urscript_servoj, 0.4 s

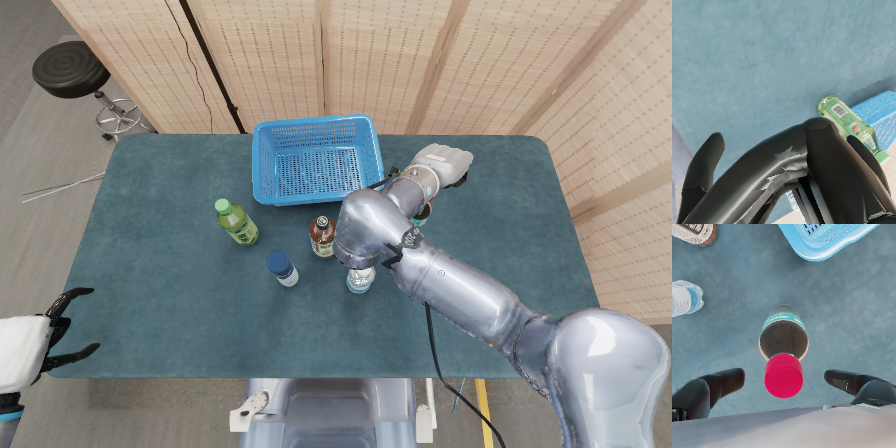R joints 92 -93 45 -51 34 89 -97, 552 -190 242, 0 0 -100, 89 -46 0, 62, tips -13 91 122, -25 142 134, -27 83 82, -42 84 70, -57 82 62. L joints 1 -63 1 -93 88 90 4, 280 445 195, 43 -42 -80, 89 4 46, 95, tips 21 74 135, 32 156 133, 32 80 80, 45 82 66, 61 82 59. Camera 264 -8 740, 38 1 -92, 4 -100 1
servoj([1.6025, -1.6313, 0.7871, -0.8824, 0.5892, 1.5474, -1.6925]) # right
rq_move(89) # right
set_thumb([-0.013, 0.091, 0.122]) # right
set_index([-0.025, 0.142, 0.134]) # right
set_middle([-0.027, 0.083, 0.082]) # right
set_ring([-0.042, 0.084, 0.070]) # right
set_little([-0.057, 0.082, 0.062]) # right
servoj([0.0161, -1.0946, 0.0166, -1.6291, 1.5432, 1.5772, 0.0627]) # left
rq_move(0) # left
set_thumb([0.021, 0.074, 0.135]) # left
set_index([0.032, 0.156, 0.133]) # left
set_middle([0.032, 0.080, 0.080]) # left
set_ring([0.045, 0.082, 0.066]) # left
set_little([0.061, 0.082, 0.059]) # left

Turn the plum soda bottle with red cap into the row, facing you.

servoj([1.5937, -1.6475, 0.7777, -0.8777, 0.5771, 1.5416, -1.6779]) # right
rq_move(91) # right
